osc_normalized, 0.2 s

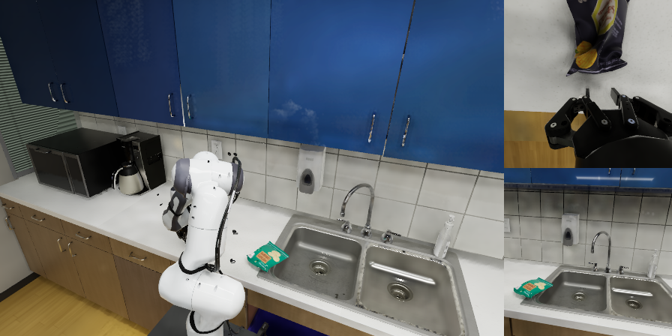R 420 355 33, 12 -2 -99, 9 -100 3, 50. Camera -489 -381 962, 83 38 -41, 41 -91 0

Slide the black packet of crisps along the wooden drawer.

[0.069, 0.010, -0.005, -0.001, 0.003, -0.033, -0.14]
